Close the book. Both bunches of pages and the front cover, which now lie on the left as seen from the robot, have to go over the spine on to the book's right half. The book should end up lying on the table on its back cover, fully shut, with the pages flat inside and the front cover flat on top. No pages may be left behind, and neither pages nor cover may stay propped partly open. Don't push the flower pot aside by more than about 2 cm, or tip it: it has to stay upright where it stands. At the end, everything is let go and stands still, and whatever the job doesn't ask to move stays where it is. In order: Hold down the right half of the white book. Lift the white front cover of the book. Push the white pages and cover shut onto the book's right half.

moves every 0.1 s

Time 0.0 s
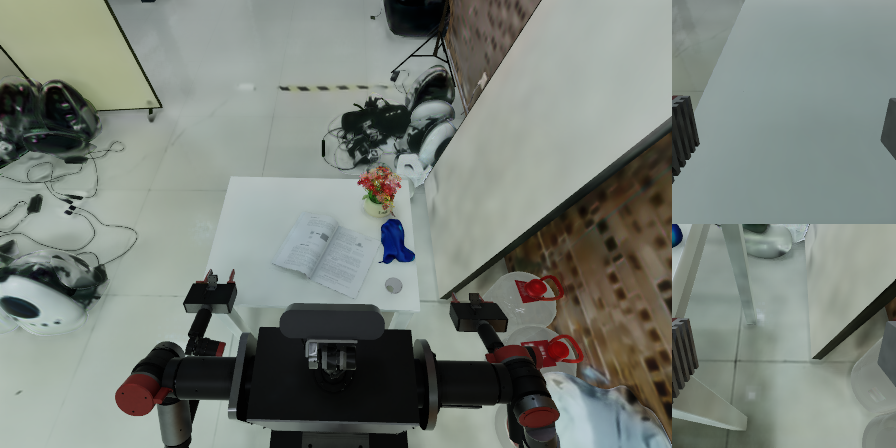C557 R606775366503562579600498498070e616756242 L400775386500538593600500500070e400761247

R496502502e499502502
R485506509501499503500e494508509 L500503499
R470512518501497507500e489514517 L500503499
R453516526501494509500e484520527 L501503499
R437516532501492509500e480523535 L501503499
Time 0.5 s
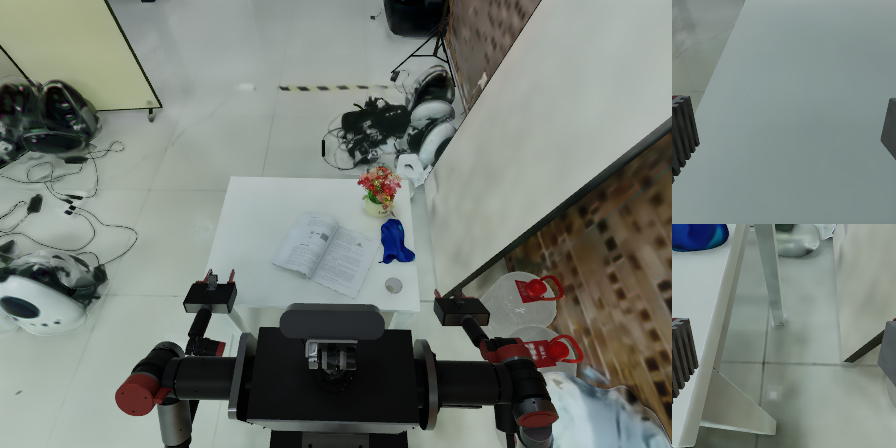C557 R590783374492562578600508504070e612762250 L400775386500537593600501500070e400761247

R421514535502489508500e477524543 L500502499
R409510536503486507500e475522547
R402504532504484505500e475518550
R396498528505482502500e475514554
R399494521507482499500e476509554
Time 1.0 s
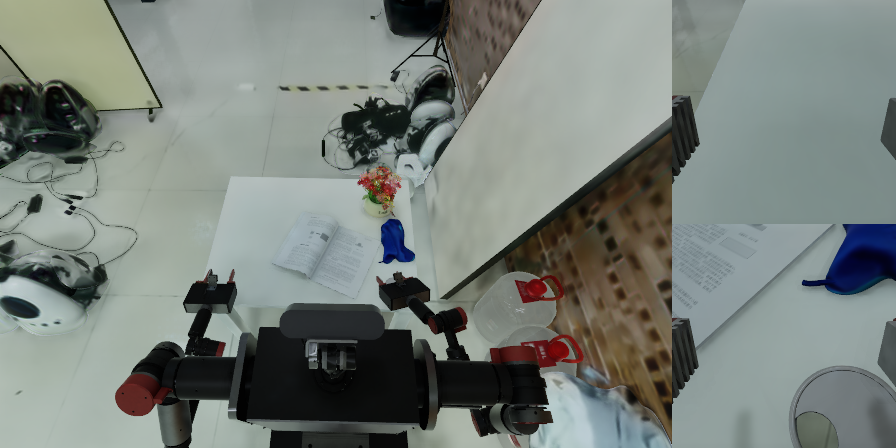C557 R540788390465556575593515533070e599771275 L400775386500537593600501500070e400761247

R408492515508483497500e479505550
R422492509508484495500e481501544
R436492506508486494500e484498539
R455494503506491495500e489497528
R474495502504495497500e493498517
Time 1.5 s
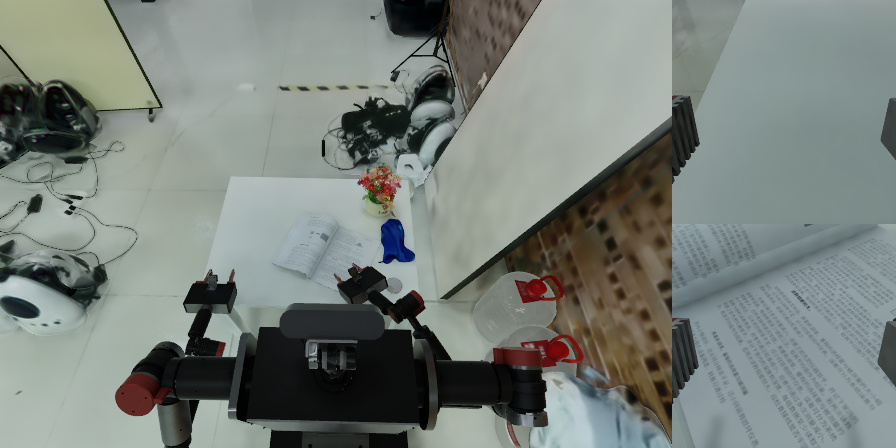C557 R505786393452551571583502555070e591772295 L400775386500538593600501500070e399761247

R491496501e498499506
R499497501
R501498501
R500498501
R500498501
R500498501
hold
L507498505501502499500e496502504
L527494516505508498500e484505513
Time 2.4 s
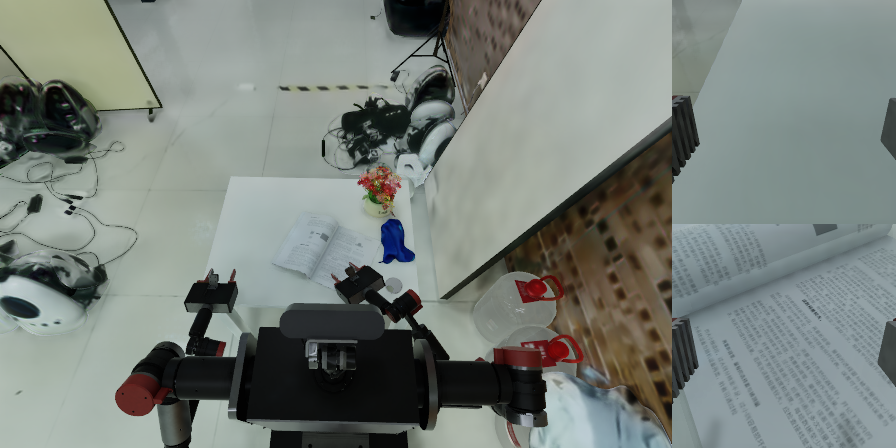C557 R504785394451551571583501556070e591772296 L403775388503536593600499497070e397762250

L552488527508516496500e468508525
L571485528510523495500e455508537
L584487523510529496500e445503548
L586496510508532497500e440496556
L577507497504532499500e438486561
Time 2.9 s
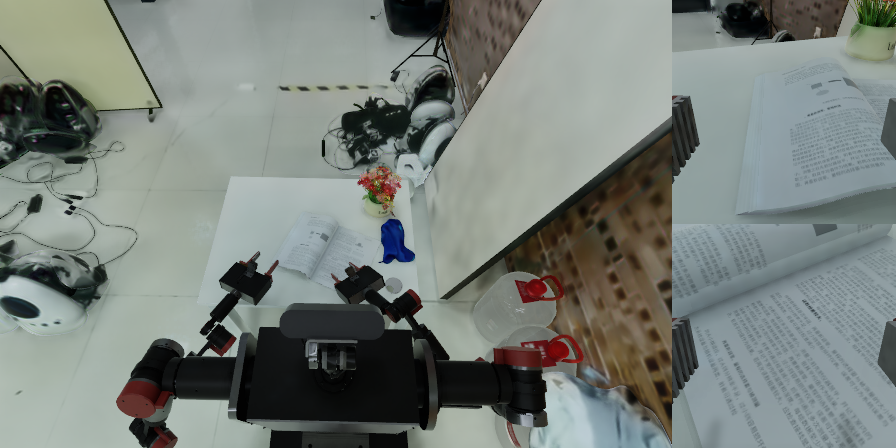C557 R504785394451551571583501556070e591772296 L439770397545521587589494455070e375763269

L559520485500531502500e441477561
L537531479497527504500e447468556
L514537478494522506500e454464549
L497535480494518508500e463464539
L488528485494512507500e474470526
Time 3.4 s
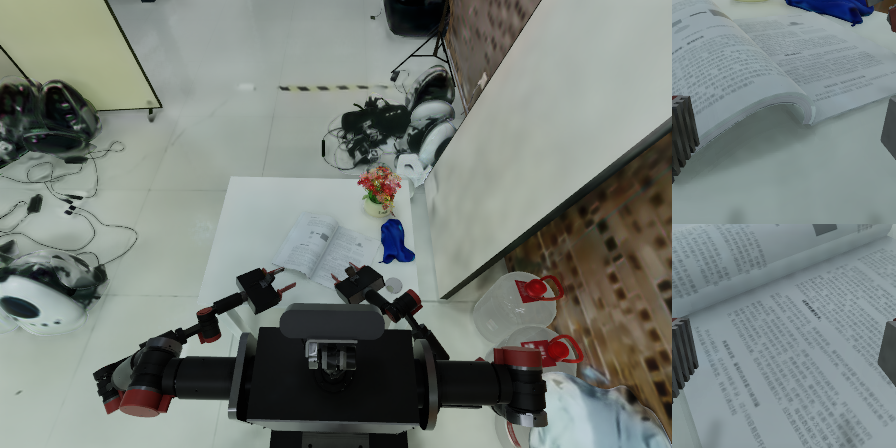C557 R504785394451551571583501556070e591772296 L457786387577531556560493420070e349748296

L490517492497507505500e485481515
L495505498e495493505
hold
hold
hold
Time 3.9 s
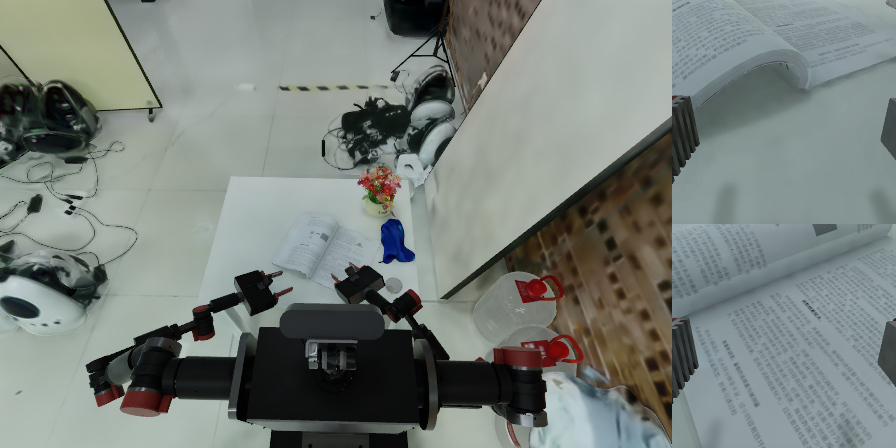C557 R504785394451551571583501556070e591772296 L454791385579536550555493417070e346743300

hold
R498505502 L502504500501499498500
R497510505 L503507500502499497500
R496512506 L504508500501500497500
R495511506 L504508501501500498500
R496511506 L505507501502500498500
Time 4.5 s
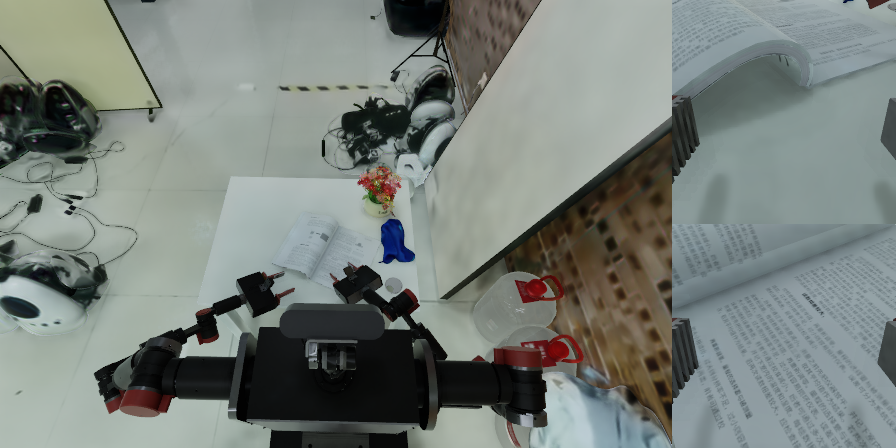C557 R502790396451551571583501556070e590772297 L455794386580531551556493417070e350749296

R496511505 L506507501502500497500
R496512505 L507507502502500497500
R496512505 L508507502
R497512504 L509505502501500498500
R497512503 L510505503501500497500
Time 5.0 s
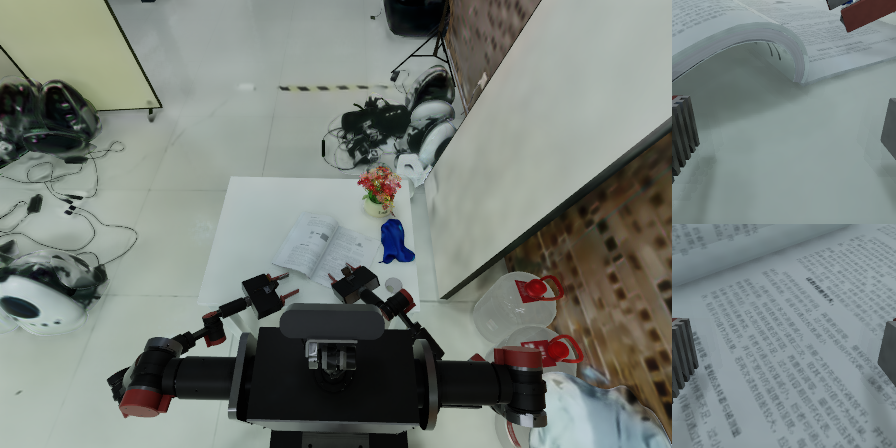C557 R500797399451551571583501556070e589771298 L459798386581526552555493417070e357754294

R498512502 L511504504
R499512502 L512502505
R499511501 L513501506
R500509500 L512500507
R501508499 L512499507
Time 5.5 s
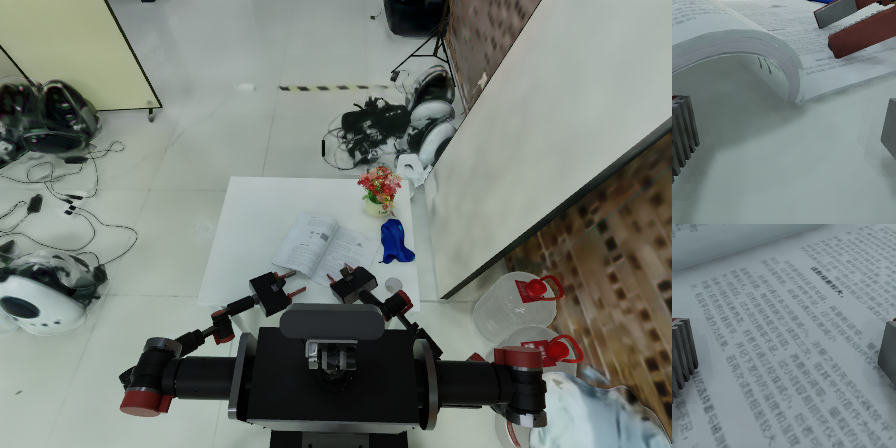C557 R499800400451549572583501556070e589771299 L466799389582525552555493417070e362758297

R500508499 L512499507
R501508499 L511499508
R502508498 L511500509
R501507497 L510498508
R502507497 L510497508
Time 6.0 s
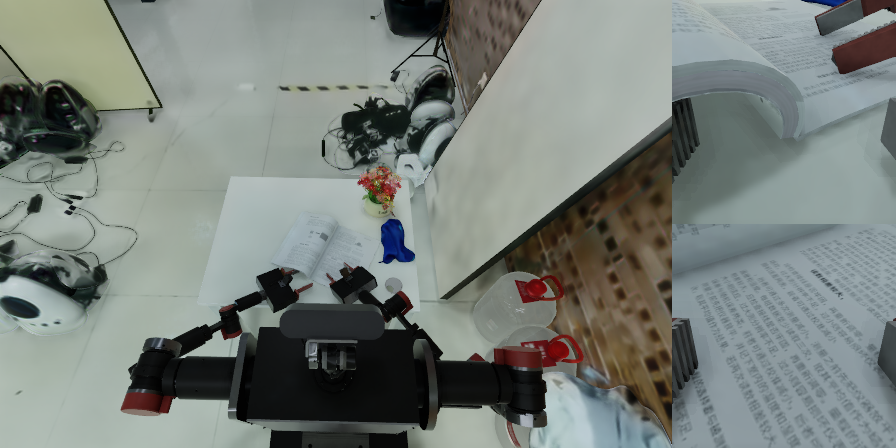C557 R499800401450547573583501556070e589771298 L471799393582525552555492417070e365759302

R502507498 L506492505
R501506498 L503487502
R501506498 L499485502
R502506498 L497486503
R502506498 L496486503
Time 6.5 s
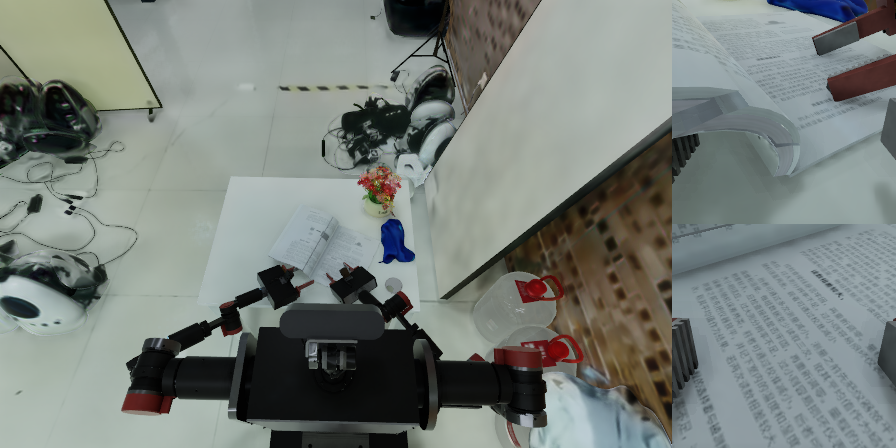C557 R499800401450546573583501556070e589771298 L472794394582526552555491417070e363757305

R502506497 L495486502
R502505498 L496486502
R502506498 L498486501
R502506497 L498485501
R502506498 L498485501
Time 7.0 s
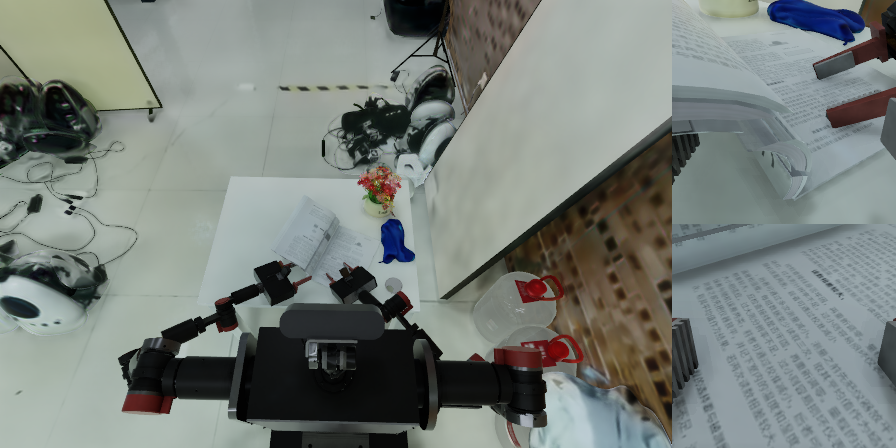C557 R498800401450546573583501557070e589771298 L470786394582526552555491417070e358753307

R502506498 L499485501
R502506498 L499486501
R502506498 L500485501501501500500
R502506498 L500485500
R502506498 L501485500501502500500
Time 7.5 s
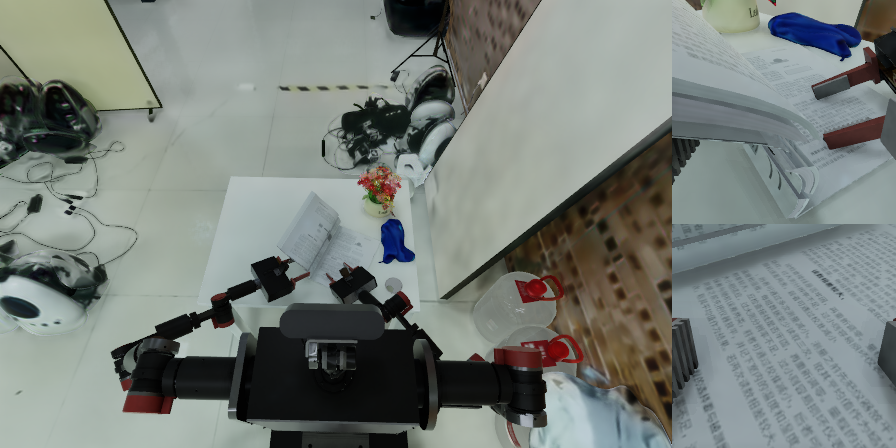C557 R498800401450546573582501557070e589771298 L470779395582526551555492417070e355749311

R502506497 L502485500501503500500
R502506497 L502485501501503500500
R502506498 L502485501501503500500
R502506498 L505487499
R502506498 L508488498500502501500
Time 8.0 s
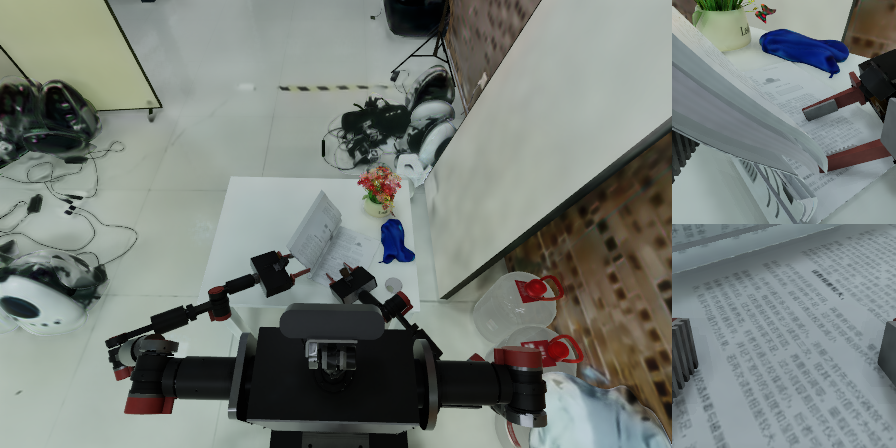C557 R498800401450546573582501557070e589771298 L471772395584525548551493414070e352744316

R502500498 L506493499500503501500
R502495499499500499500 L505496499501503500500
R503493499 L502498500
R502490500499499499500 L502499499500501500500
R501488501
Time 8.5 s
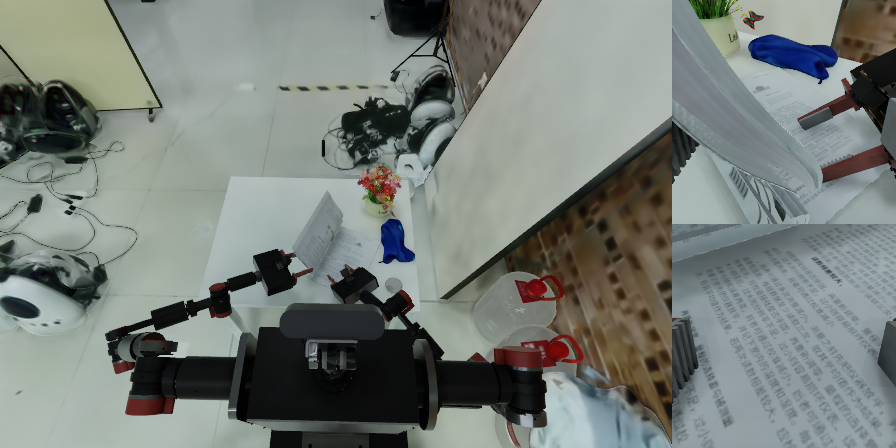C557 R500799399451551571582501557070e590771299 L474769394586525545548494412070e352741320

R501487502501500499500 L501500500500502500500
R500487501 L501499500
R500487501501499499500 L501499500
R500487502 L501500499
R500487502501499498500 L501499499500501500500
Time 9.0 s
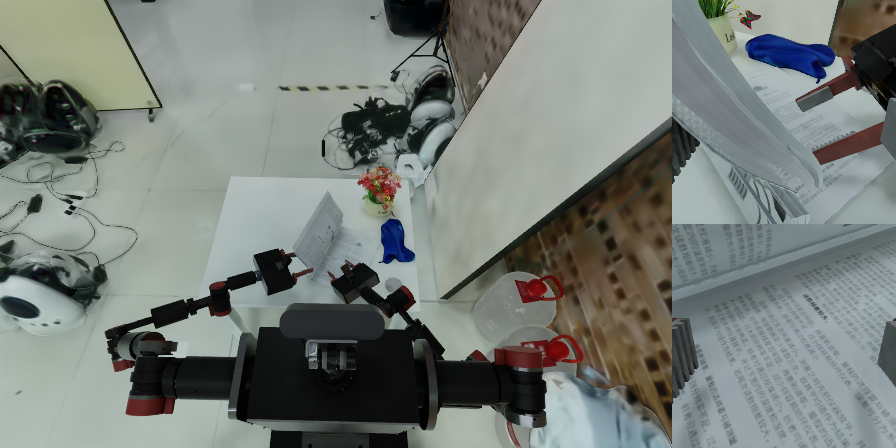C557 R500792400451550571582499557070e590771301 L474769394587525543546494411070e352740321

R500486502
R500486502 L501499499
R500486502501499499500 L501500499500501500500
R500487502 L501500500
R500487502501499498500 L501499500
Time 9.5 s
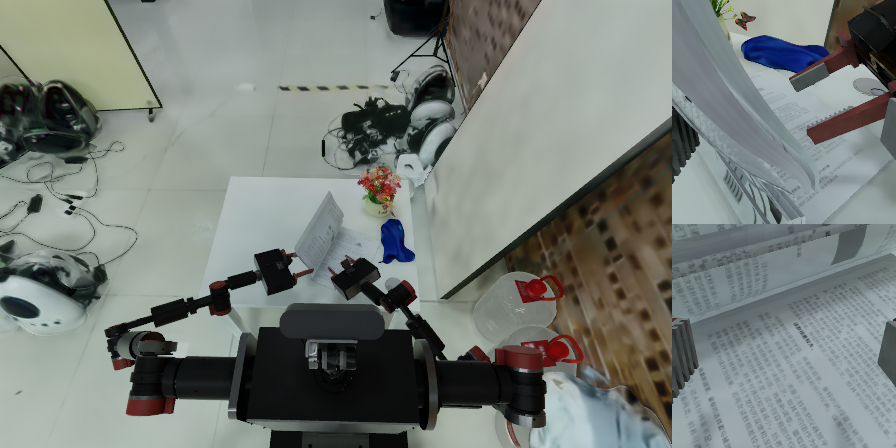C557 R500786401451551571581497558070e589770304 L475769394587525542545494411070e352740322

R499486502 L501499499500501500500
R499486502501499499500 L501499499
R500487502 L500498500500502500500
R500487502501499499500 L500498499
R499487503 L500497500
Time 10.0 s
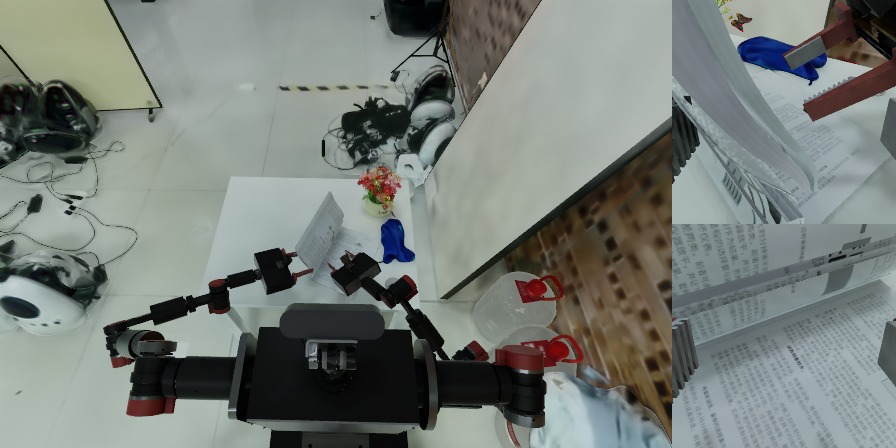C557 R500778402451551571580494560070e588769308 L475768394588525541543494410070e351738323

R499492502 L501498500
R498492501501499499500 L501497500
R498491502 L501495499
R498491502 L500496500500501500500
R498491503 L500495500
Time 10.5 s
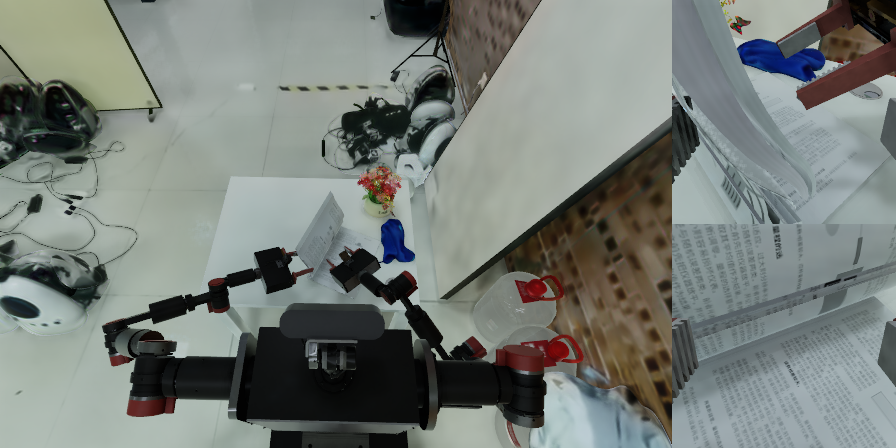C557 R499774403451550571580493560070e586768311 L475767393588525540543494410070e350737324

R498488503501499499500 L500492499500502500500
R497487503 L500492499
R496487504501499499500 L500491500e499496502
R496487504 L501491500
R496487504 L501491500501502500500
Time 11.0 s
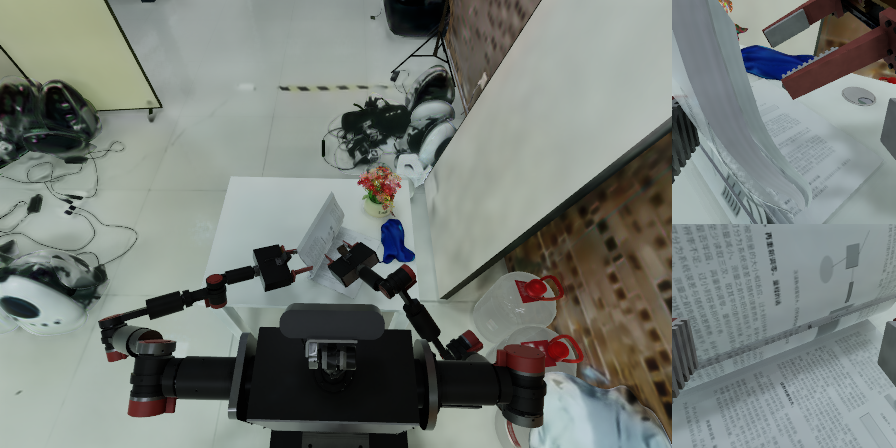C557 R498767405451550571579491561070e584766315 L475762393589525538541493409070e349734326

R498493502 L500494500
R500498501 L500498500
R500500500
hold
R501501499 L505501498
R503502499499501499500 L510502496
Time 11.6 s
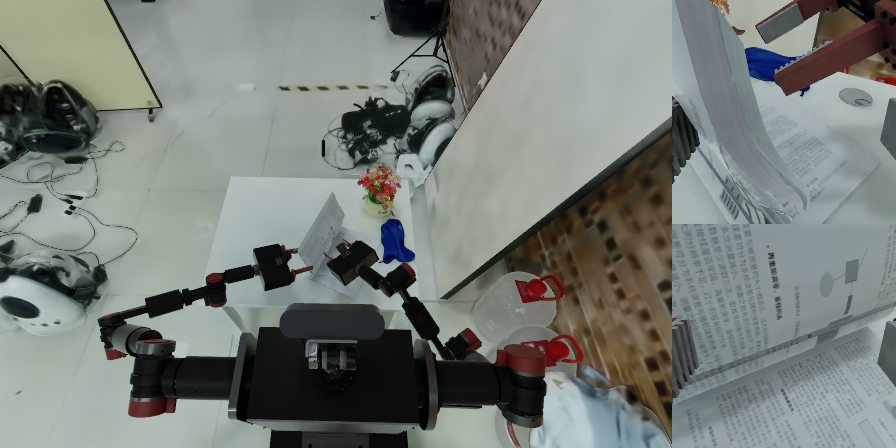C557 R498766406451550571579491561070e583765316 L476762393589525538540493409070e349733327

R504503499 L512503496
R506504499 L513503495
R507504496 L512503494
R509504495 L512503494
R510505495 L511503495
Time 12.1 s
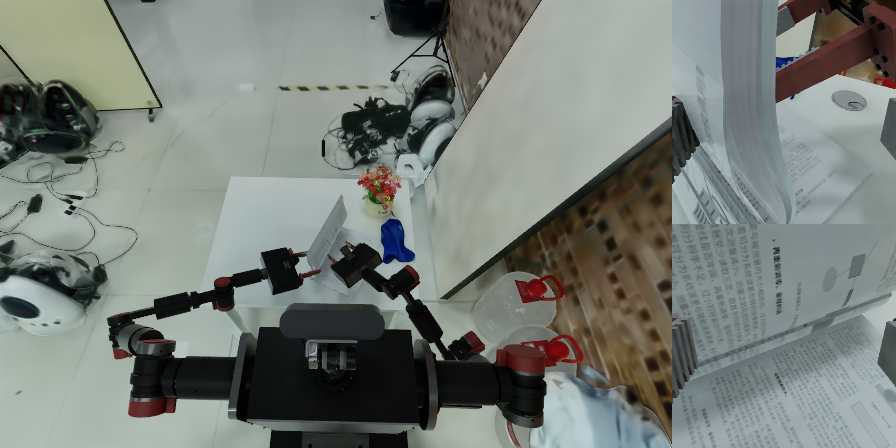C557 R501768404452551571579491561070e586767314 L482764390589525538540493409070e353736328

R511505495 L509503495
R511506495 L506503496
R511507495 L503503496
R511508495 L500503497
R510507495 L499503498
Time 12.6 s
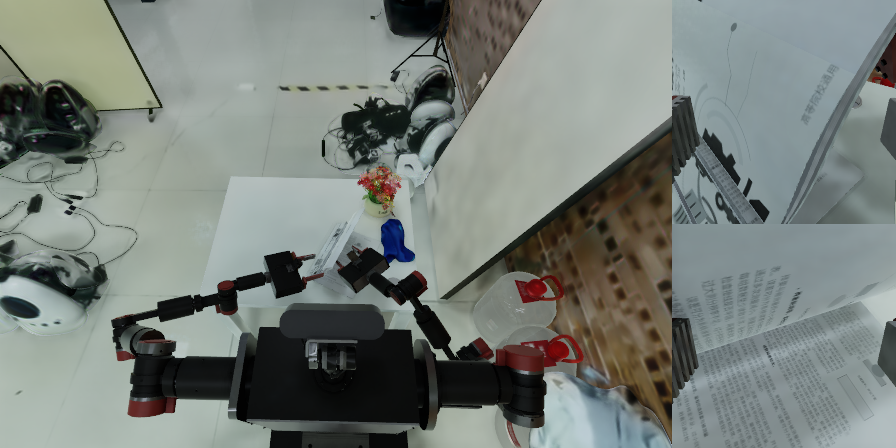C557 R507771401452551571579490561070e592768310 L484765388589525538540493409070e354739327

R510507495 L499502498
R510508495 L499502498
R509508495 L498502499
R509509496 L497502499
R509509496 L498502499
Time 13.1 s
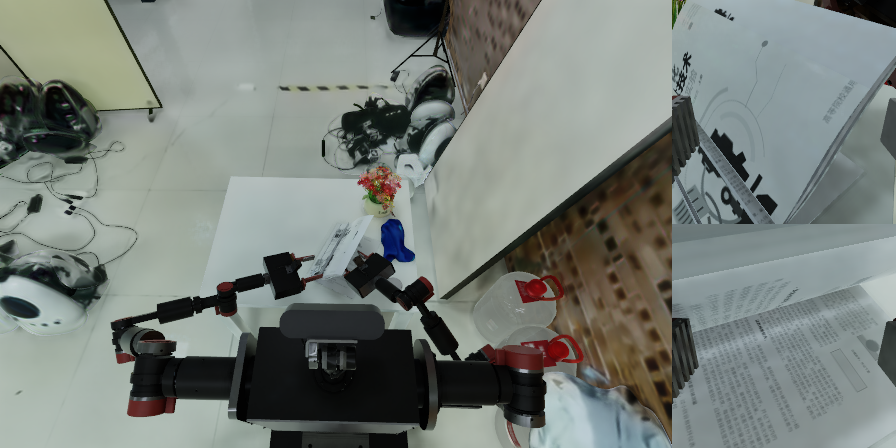C557 R512775399452551571579490561070e597770305 L483766387589525537540493409070e354739326

R509509496 L498502499
R508509496 L497502499
R508510496 L497502499
R507510495 L496502499
R507510496 L495502499
